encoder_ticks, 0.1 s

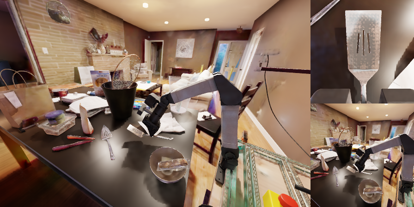R joints 12 105 75 -34 -10 -14, 388 100 60, 39 27 -88, 47 -88 -5, 9. Camera 84 504 486, 54 -74 -40, -80 -60 4
2179,3242,2904,1662,1929,1893,9

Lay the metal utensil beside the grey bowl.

2172,3099,2749,1704,1981,2050,0
